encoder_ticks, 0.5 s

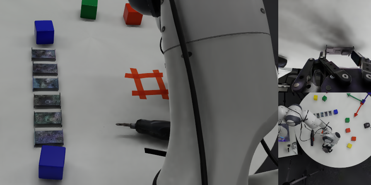R joints 8 53 -34 -95 -2 123 121, 516 -312 12, -44 -34 -83, 65 -76 -3, 64. Camera -121 205 701, 65 -27 -71, -19 -96 20
2137,2651,1665,964,2023,3447,3427,64

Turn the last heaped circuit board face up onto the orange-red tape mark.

2145,2625,1657,952,2016,3436,3424,23
